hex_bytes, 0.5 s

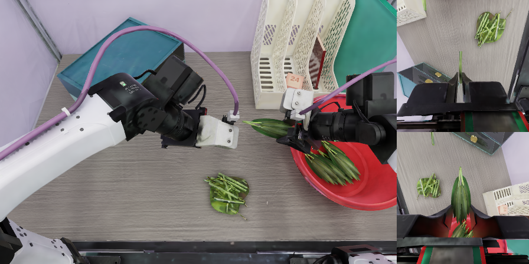R 191 512 297, -72 58 39, 29 -25 92, 42. L -33 510 283, 44 88 21, -15 30 -94, 7. Camera 707, -1 86 50, 100 2 0

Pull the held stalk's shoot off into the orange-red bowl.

63E92E5F76B46EEA889588DE9489A465D83A8CEFBA
